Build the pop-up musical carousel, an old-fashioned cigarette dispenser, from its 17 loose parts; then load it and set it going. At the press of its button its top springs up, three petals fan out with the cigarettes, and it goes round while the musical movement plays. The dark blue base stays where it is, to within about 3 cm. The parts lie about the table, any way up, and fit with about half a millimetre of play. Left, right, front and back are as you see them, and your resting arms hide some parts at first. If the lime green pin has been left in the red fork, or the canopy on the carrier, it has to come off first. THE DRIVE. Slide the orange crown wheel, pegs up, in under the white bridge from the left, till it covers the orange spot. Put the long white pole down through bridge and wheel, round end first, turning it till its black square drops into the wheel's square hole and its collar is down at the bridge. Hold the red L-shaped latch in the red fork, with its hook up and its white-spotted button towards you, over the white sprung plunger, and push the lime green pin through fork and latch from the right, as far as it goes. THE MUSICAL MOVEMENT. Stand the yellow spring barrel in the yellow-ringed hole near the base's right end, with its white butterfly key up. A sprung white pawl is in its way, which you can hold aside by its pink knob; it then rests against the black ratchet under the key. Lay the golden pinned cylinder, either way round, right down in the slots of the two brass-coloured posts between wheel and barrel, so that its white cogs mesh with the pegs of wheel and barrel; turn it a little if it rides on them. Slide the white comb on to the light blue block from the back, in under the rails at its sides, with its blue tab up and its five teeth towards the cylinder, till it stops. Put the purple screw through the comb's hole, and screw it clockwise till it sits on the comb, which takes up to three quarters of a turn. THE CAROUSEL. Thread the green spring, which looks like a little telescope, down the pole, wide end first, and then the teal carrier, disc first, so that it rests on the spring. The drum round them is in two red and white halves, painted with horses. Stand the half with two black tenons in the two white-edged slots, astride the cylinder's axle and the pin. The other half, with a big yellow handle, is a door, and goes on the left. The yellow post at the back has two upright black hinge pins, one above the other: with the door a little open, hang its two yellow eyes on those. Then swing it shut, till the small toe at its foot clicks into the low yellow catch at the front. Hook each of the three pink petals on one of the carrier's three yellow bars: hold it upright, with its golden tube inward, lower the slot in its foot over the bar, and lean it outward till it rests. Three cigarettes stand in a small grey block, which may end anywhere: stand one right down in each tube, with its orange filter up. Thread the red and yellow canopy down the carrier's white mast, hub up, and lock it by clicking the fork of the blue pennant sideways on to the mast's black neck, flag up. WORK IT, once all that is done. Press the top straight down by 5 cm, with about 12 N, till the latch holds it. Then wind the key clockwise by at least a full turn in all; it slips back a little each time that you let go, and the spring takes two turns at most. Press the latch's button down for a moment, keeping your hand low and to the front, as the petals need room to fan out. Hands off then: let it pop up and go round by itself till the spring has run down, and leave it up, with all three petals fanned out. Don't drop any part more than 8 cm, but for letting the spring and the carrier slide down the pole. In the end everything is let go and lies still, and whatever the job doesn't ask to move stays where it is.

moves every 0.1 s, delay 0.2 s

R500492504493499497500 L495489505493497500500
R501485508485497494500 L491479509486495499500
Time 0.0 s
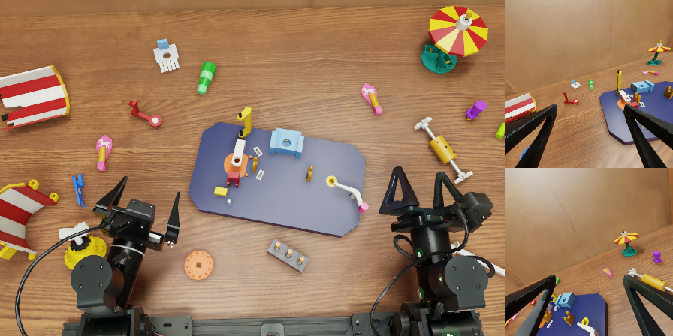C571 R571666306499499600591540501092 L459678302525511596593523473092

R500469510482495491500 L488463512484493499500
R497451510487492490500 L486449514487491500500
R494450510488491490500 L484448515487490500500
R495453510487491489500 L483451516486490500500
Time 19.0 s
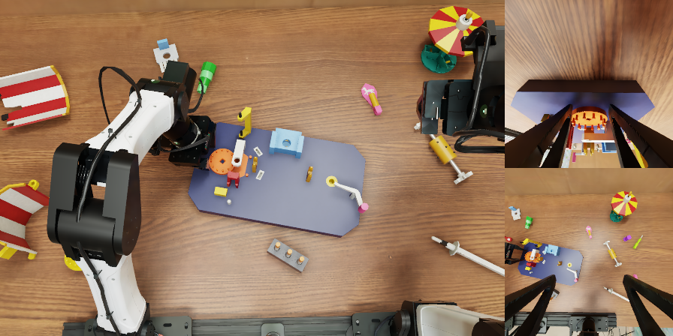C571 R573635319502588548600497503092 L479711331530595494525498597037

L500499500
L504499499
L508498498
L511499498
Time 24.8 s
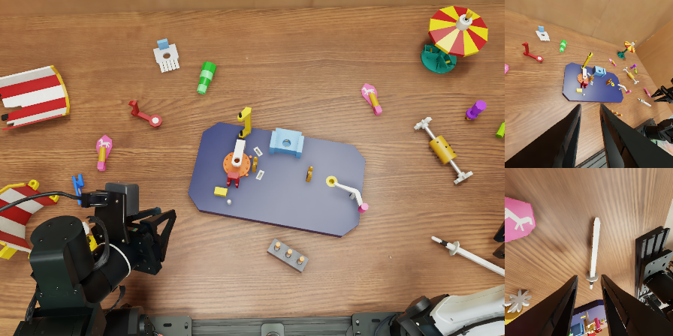C571 R618707281468593483464471411032 L468661286546554570588465470026

R492507494497504504500 L501479487516509510500
R492506494497503504500 L502475488518509511500
R492507494497503504500 L504473487518510511500
R492506494497503504500 L504472485518509511500
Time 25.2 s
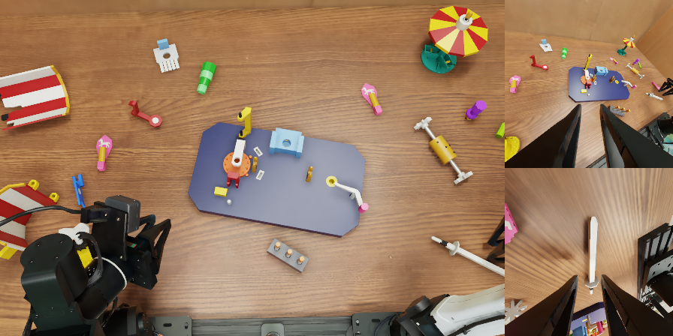C571 R618708280467593482462470413032 L467661283544552573590477462026

R494505495497502503500 L505474489516508508500
R497503497 L507476490515509508500
R498501498 L507478489514508508500
L507477488515508509500
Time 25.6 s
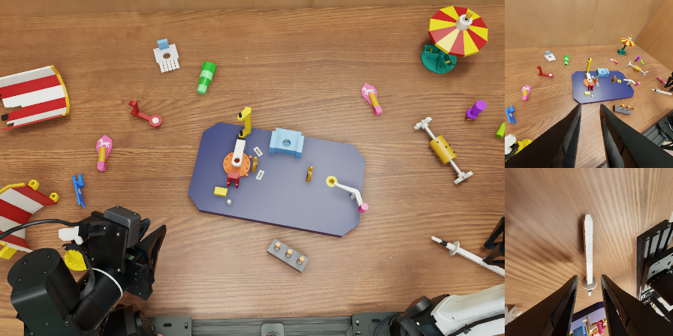C571 R616710279464591481461467414032 L466658280542548577590488458026

L507475488515509509500
L509475490516509510500
L509476493515510508500
L509480495512510506500
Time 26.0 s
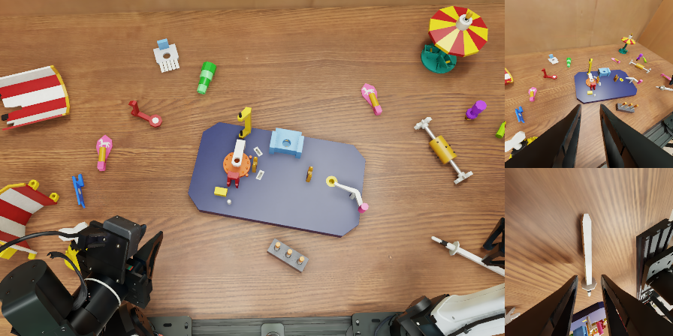C571 R616710279464591481461466414032 L465656278539546579590497457026

L508482497510509504500
L508482498511508504500
L508481499511508504500
L507481499511507504500
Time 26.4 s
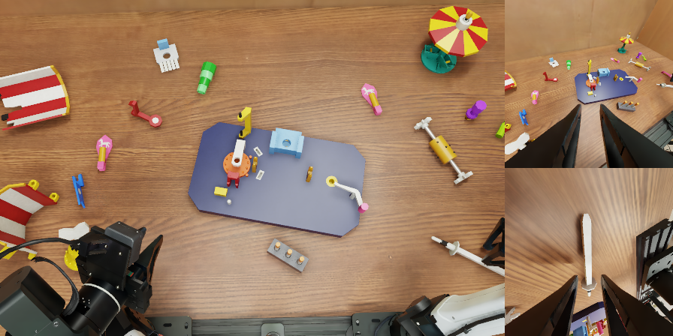C571 R616710279464591481461466414032 L465656277541546579589498455026

L505486499508505502500
L502493500504502500500
L501496500
hold
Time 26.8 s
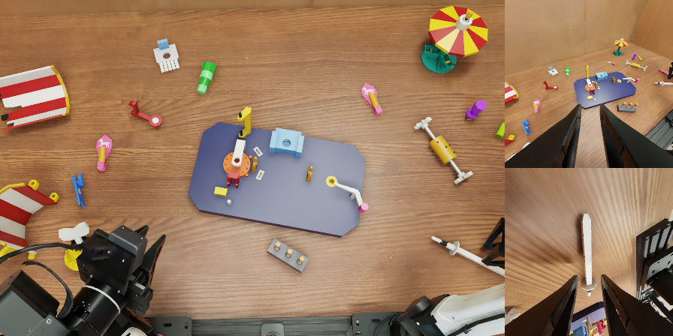C571 R616710279463591481461466414032 L467652276544541580586506449026

hold
hold
L498501500
hold
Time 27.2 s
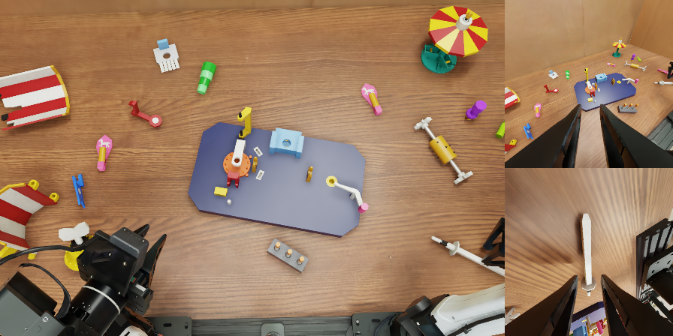C571 R616710279463591481461466414032 L468651276545539580586507449026

hold
hold
hold
hold
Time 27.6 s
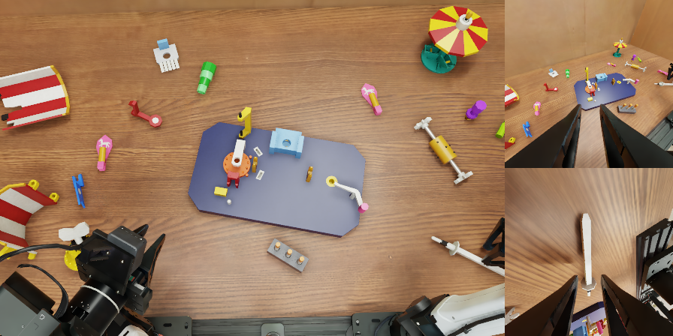C571 R616710279463591481461466414032 L467651276544540580586506450026

hold
hold
hold
hold
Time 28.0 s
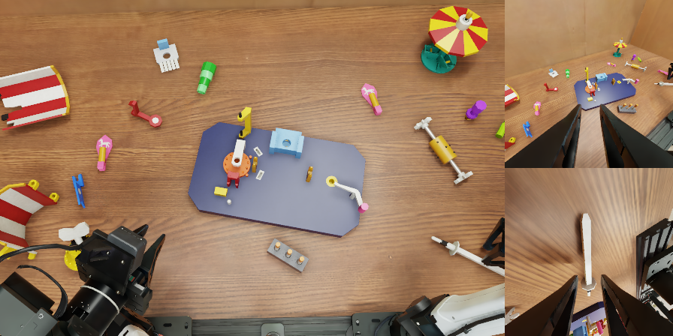C571 R616710279463591481461466414032 L467651276544540580586506450026

hold
hold
hold
hold
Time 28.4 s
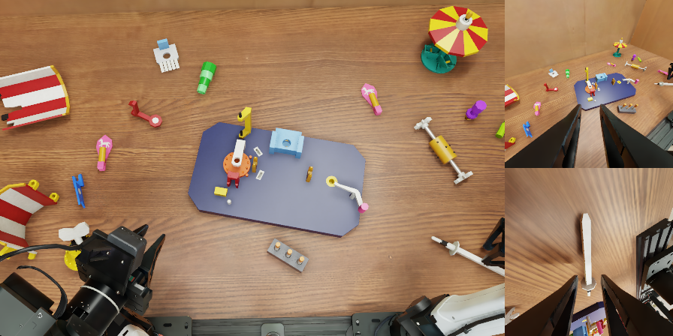C571 R616710279463591481461466414032 L467651276544540580586506449026

R495496502503499493500
R491491504505498486500
R490484506507498479506
R492479510509498475506
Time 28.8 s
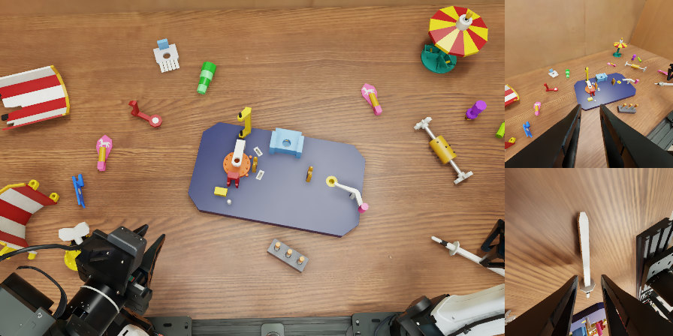C571 R613711277465592481461468414032 L467651276544540580586506449026

R492481508508500475509
R492484506507501475506
R494489504506502477500
R496494503505502478500
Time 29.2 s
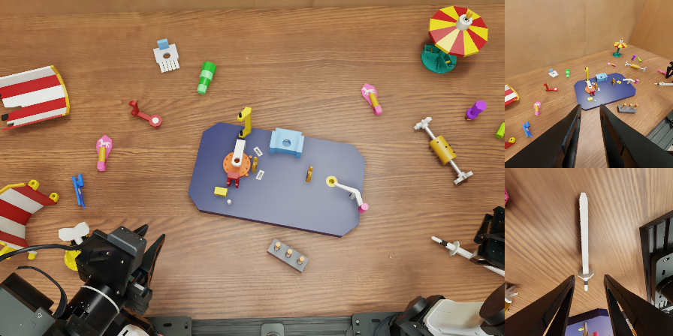C571 R608705280489599490459486410042 L467651276544540580586506450026

R501501501503503484500
R505504500501503490500
R508505500500503493500
R507505501501502495500
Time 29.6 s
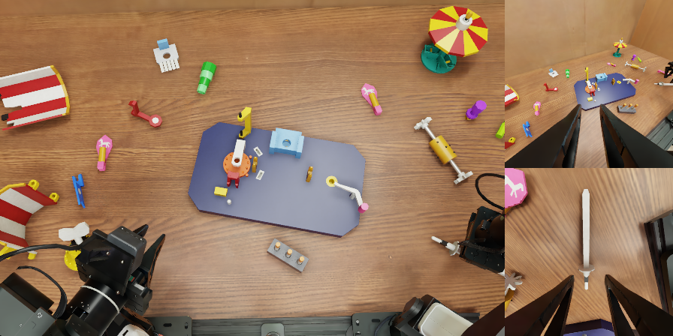C571 R606706280503600494457496410042 L467651276544540580586506450026

R506506501500501496500
R506506501500501496500
R506506501500501496500
R506503500500501496500
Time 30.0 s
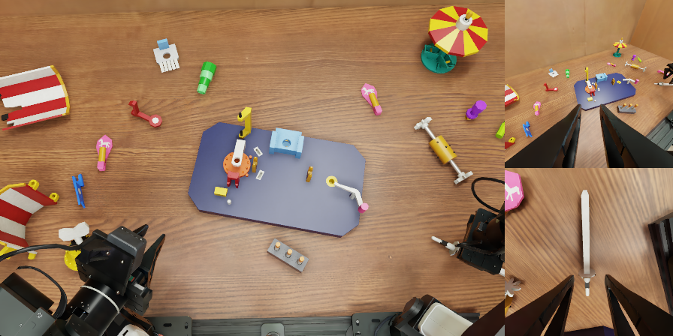C571 R606709281504600495456497410042 L467651276544540580586506450026

R505500500500501497500
R506498501500500496500
R505498501500500496500
R505498501500500496500
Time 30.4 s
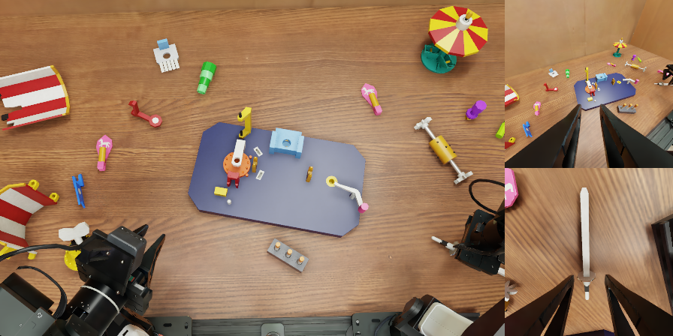C571 R606710280505600495456497410042 L467651276544540580586506450026

R506498501500500496500
R505498501500501497500
R503498501
R502499501
R502499502
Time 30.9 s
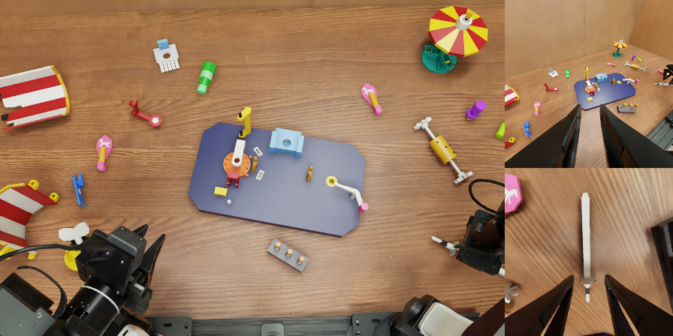C571 R607710280507600494456497410042 L467651276544540580586506450026

R501499502
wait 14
R500506502502499500500
R501511502
R498514498501499501500
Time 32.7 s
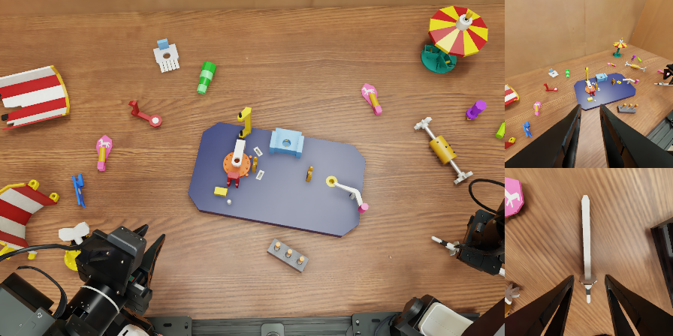C571 R608710281509600495455500411042 L467651276544540580586506450026

R493518492498499503500
R492519490498500504500
R492518490498500504500
R492516490497500504500
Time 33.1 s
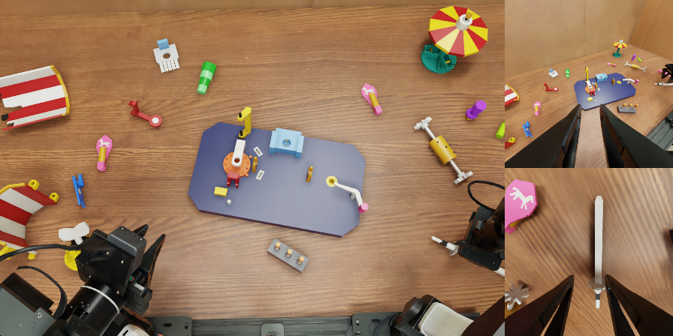C571 R610712283512599499455504411042 L467651276544540580586506450026

R492516490497499504500
R493517490497499504500
R493516489497499504500
R492513489497499504500
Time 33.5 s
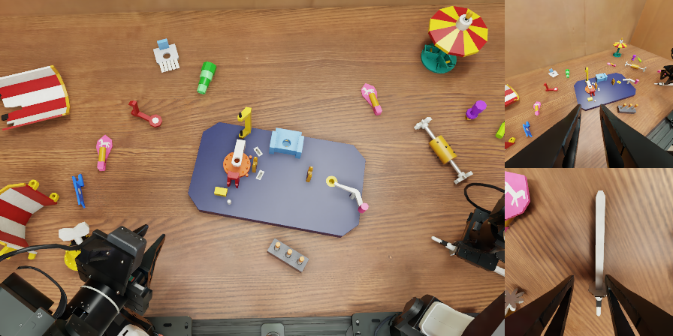C571 R610715284512599499455505411042 L467651276544540580586506450026

R492510490498499503500
R492509490498499503500
R492508490498499503500
R493507491498499503460
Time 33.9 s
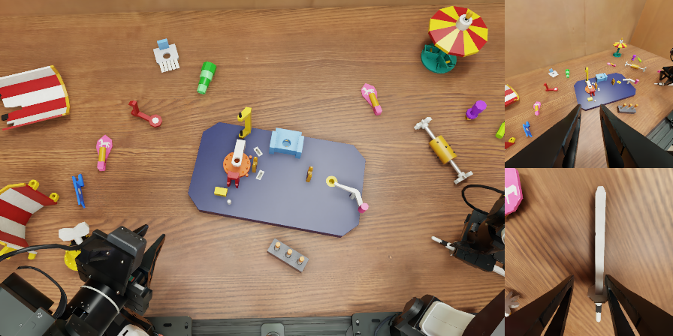C571 R610716283511599499455504411042 L467651276544540580586506450026

R495505494498499503460
R497503496499500502480
R498503496499500502491
R498503496499500501491
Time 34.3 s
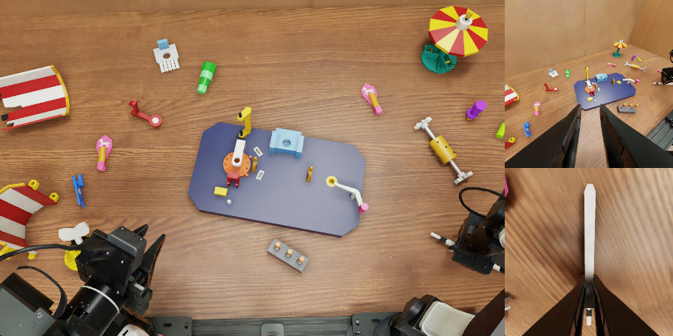C571 R609717282510600498456503410009 L467651276544540580586506450026

R498503496498500501491
R498503496
R498503496
R498503496
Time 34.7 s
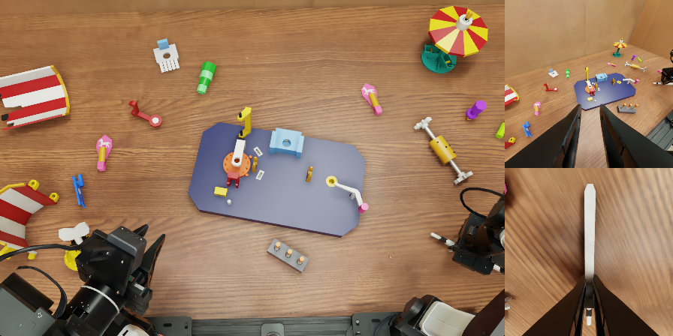C571 R609717282509600499456503410009 L467651276544540580586506450026

R498503497
R498503497
R498502497
R498503496
R499502497
R498496497 L504491501498504499500
R498489496 L507482503495507497500
R498483497 L513472507490509494500
R504476505 L515472508480504487500
R509474512505500496491 L506482510477495486500
R512471521508497494491 L503485519479493490500
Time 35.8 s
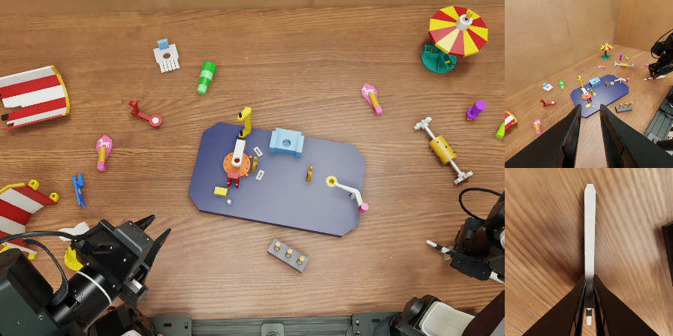C571 R605716277504600491456493410009 L473640277562539568572509431026

R512469525510494493491 L510482520484497494500
R510468527510491493491 L516475520487500495500
R507470530511488493491 L519477522488499496506
R505473532511485493491 L523479522489499497506
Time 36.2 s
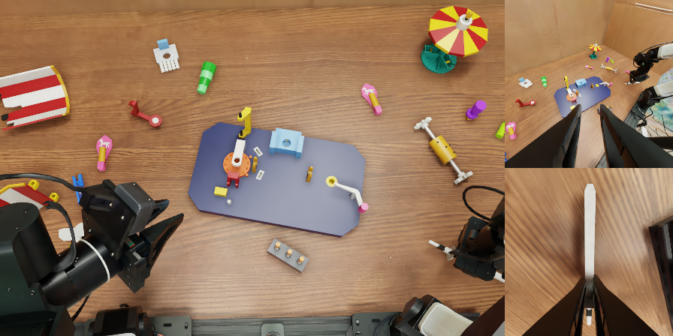C571 R605712278505600493459496409009 L478633282568546557569488428026

R503474533512484493491 L526480520490499498500
R503473533512483493491 L528481518492499498500
R502473534512483493491 L531482516494499498500
R502472534513483493491 L532483514495499498500
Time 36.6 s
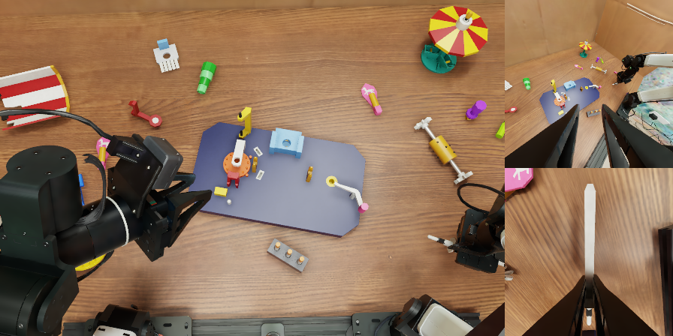C571 R604709283508600499473501404009 L488626288574550546562477425031

R501472534513483493491 L533484511495498498500
R500471535513482493491 L535485509495498498500
R499471535513482493491 L535485508496498498500
R497470535514482493491 L535492510498497498500
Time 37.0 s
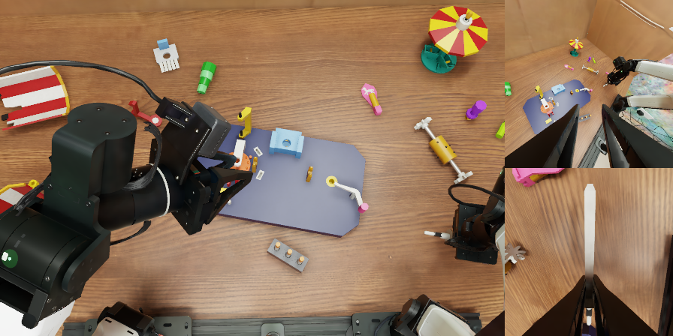C571 R602706287511599506490507401009 L502622291577552536556469424031

R496469535514482493491 L536500512499496498500
R496469533514483494491 L532506512499495499500
R494467535514480493491 L518506510499495500500
R491465537515478492491 L506505507499494501500
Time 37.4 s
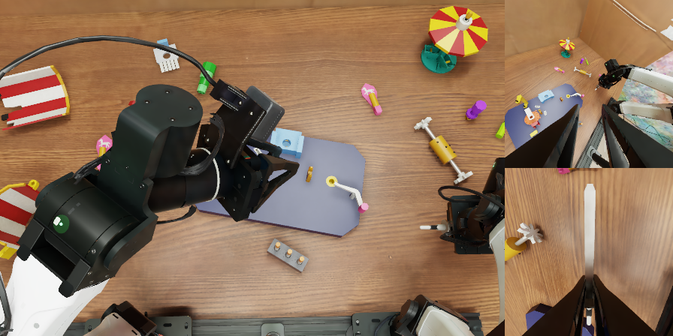C571 R600703292512598514507513401009 L515621293580550532552465422031

R488463539517476492491 L500502504501495501500
R487462537517475492491 L499500503502496501500
R485461535516475492491 L499500503502496501500
R483460535516475492491 L500500502502497500500
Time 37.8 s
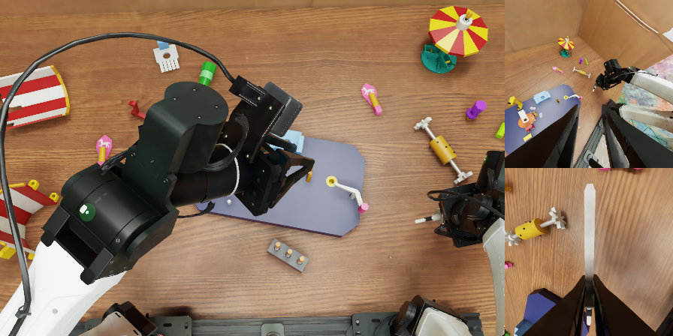C571 R595700298513596525530520407009 L517622294579551532554464424031

R482458535517475491491 L499500502502497500500
R480457533518475491491 L498501501
R479457531518475491491 L498502499
R478456530518475492491 L499501498
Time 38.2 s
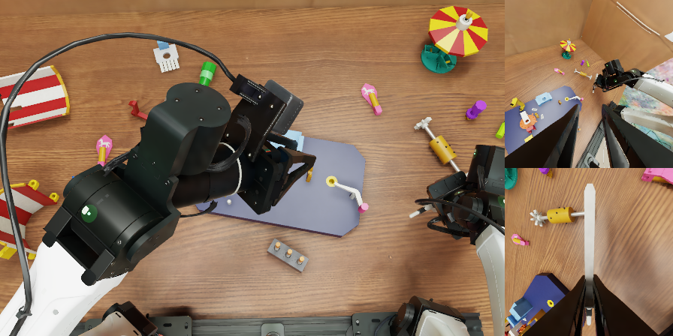C571 R590695304512593536553525419009 L517622295578551535556465425031

R476456528517475492491
R475455527517475492491
R474453526518475492491
R473452524519475492491
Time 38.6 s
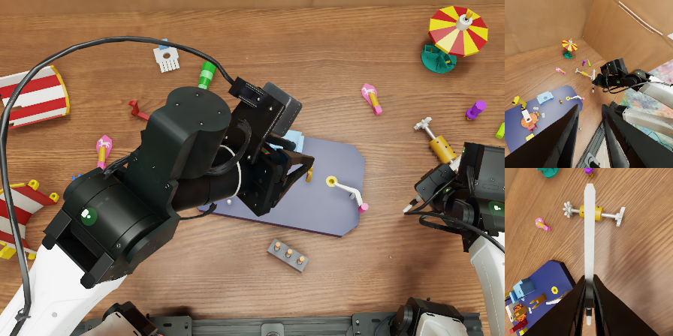C571 R583690308507588547573527437009 L517622295578551536557466425031

R472452522520475492491
R471451521520475492491
R470451518519476492491
R469451516519476492491
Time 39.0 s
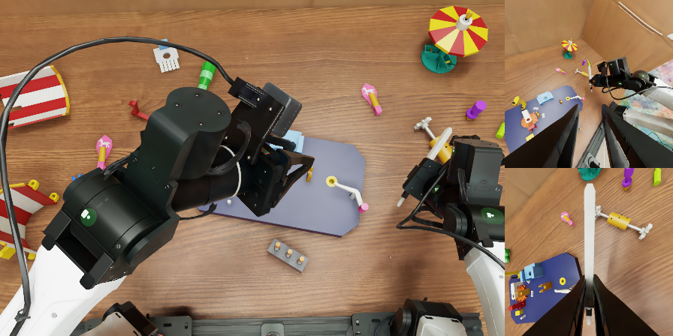C571 R576684312501582557588527460009 L517622295578551536557466425031

R468449515520476492491
R468448513521476493491
R468447510521476493491
R468447508521476493491
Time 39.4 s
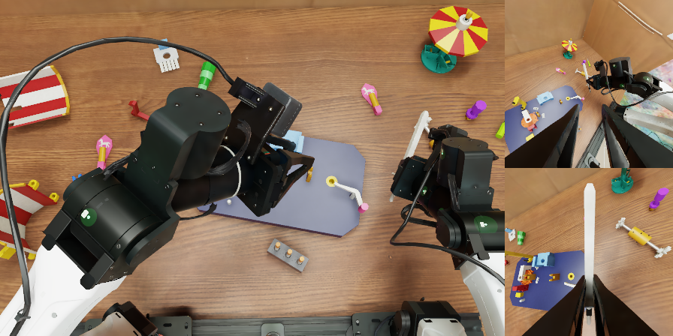C571 R568678314493575565596522485009 L517622295578551536557466425031

R467446506521477493491
R466446504522477493491
R466445501522477494491
R467445499522477494491
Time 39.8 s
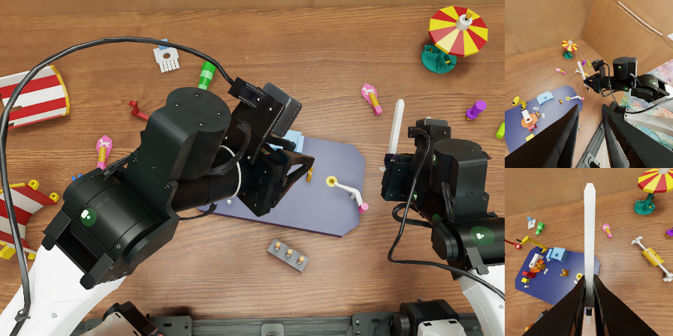C571 R559671315483568572598514510009 L517622295578551536557466425031

R467444497523477494491
R467444495523478494491
R468444492524478495491
R468443491524478495491
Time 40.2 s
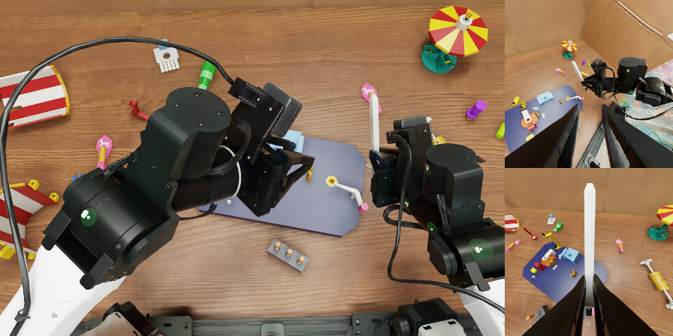C571 R551664313472559576594503533009 L517622295578551536557466425031

R469444488524478496491
R469444486524478496491
R470443483524479496491
R471443481525479496491
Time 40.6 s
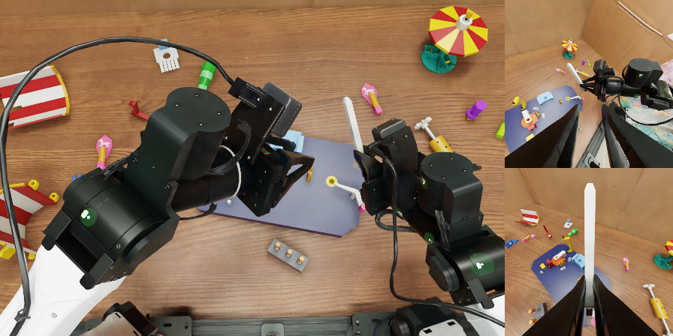C571 R543657311460549577585489551009 L517622295578551536557466425031

R474444480525481497491
R478447481523483498491
R481451482520485500491
R486456486516489501491
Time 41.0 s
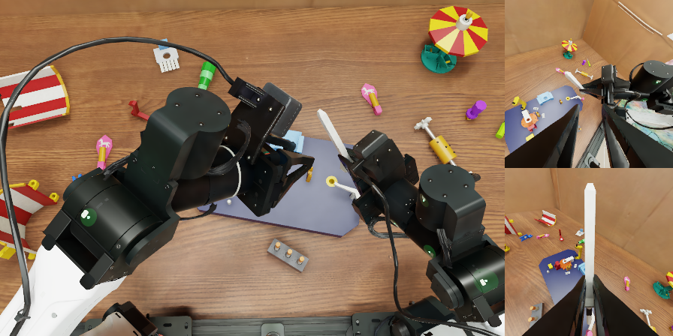C571 R535650306448539576573474563009 L517622295578551536557466425031

R488458486514491502491
R489458487514491503491
R491458487514492504491
R491458487513492504491
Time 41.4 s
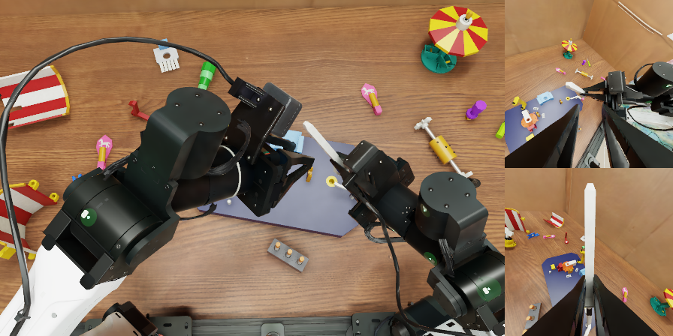C571 R532647304443536574566466567009 L517622295578551536557466425031

R491459486513492504491
R491460486513492504491
R491459486513492504491
R492462487511494504491
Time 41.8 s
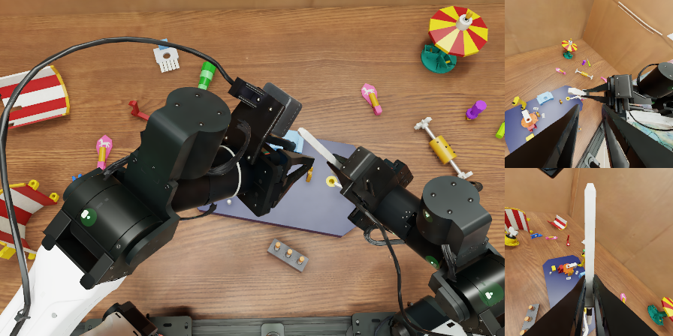C571 R531645303440532573562462568009 L517622295578551536557466425031

R494464489509495504491
R496464491509496505491
R498465493508497505491
R498466493508497505491
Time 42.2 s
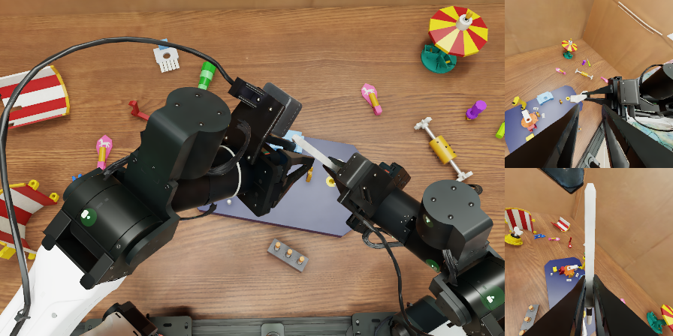C571 R529644301438531572559459569009 L517622295578551536557466425031

R498466493507498506491
R498473493506498505491
R498484495504498503491
R499493498
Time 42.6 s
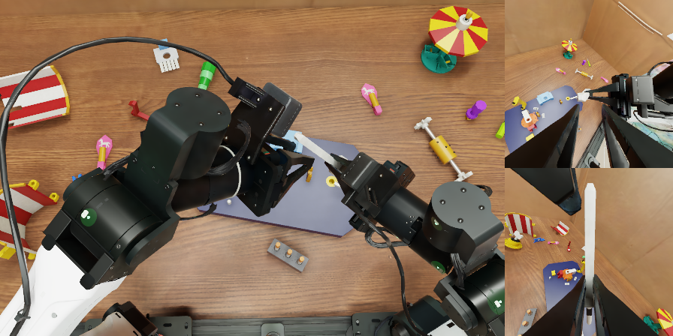C571 R529637300436525573560457568009 L517622295578551536557466425031

R499497499
hold
hold
hold
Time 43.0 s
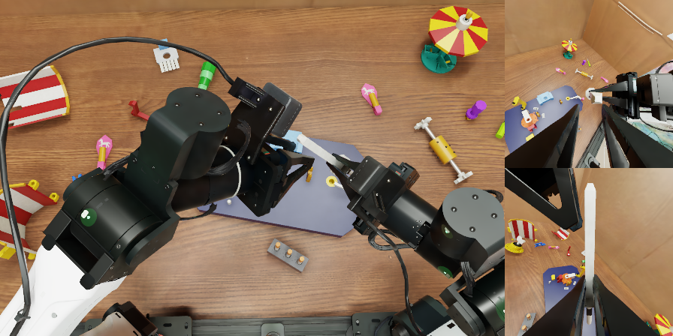C571 R529635299434522572559456568009 L517622295578551536557466425031

L506502502
L511503504501500501500
L512505504
L512508507499498503500
L511509509499498503500
